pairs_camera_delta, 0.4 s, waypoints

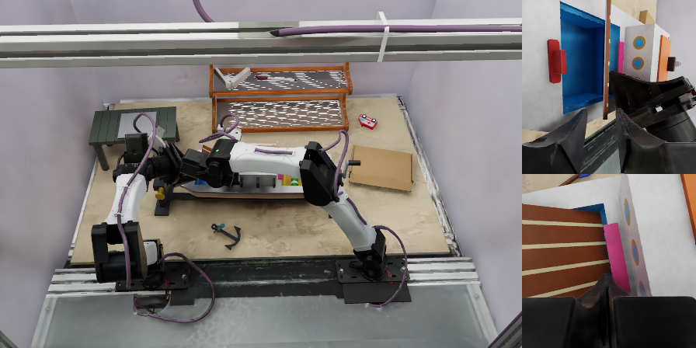R -88 0 1367, 15 -22 96, 98 13 -13, 0. L -187 -5 1316, 64 -14 75, 58 -55 -60, 30. Camera 1172, 0 -66 -75

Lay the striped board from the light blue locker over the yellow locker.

R: position x=-3 y=+3 z=+3 rotation rx=-0.3 ry=-0.4 rz=+0.4 | L: position x=+10 y=-8 z=+10 rotation rx=+2.1 ry=-1.0 rz=-0.4 grip=+1
